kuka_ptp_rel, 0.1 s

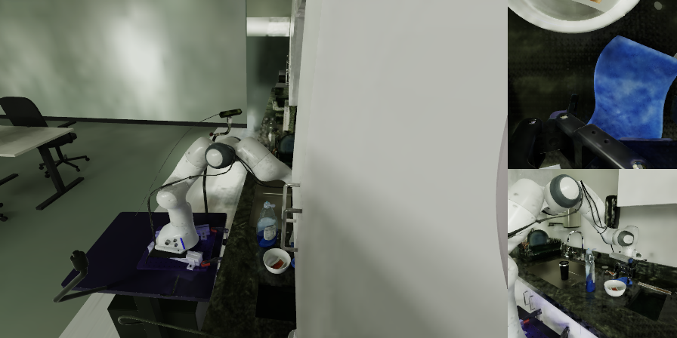R joints -5 37 -17 -95 11 118 -6, 594 -205 16, -19 6 -98, 34 94 -1, 87. Camera 388 -977 902, -2 88 -47, 100 3 0

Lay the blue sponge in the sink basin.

PTP_REL {A1 -0.02, A2 0.03, A3 0.00, A4 0.08, A5 0.08, A6 0.06, A7 -0.03}
GRIP(87.6)
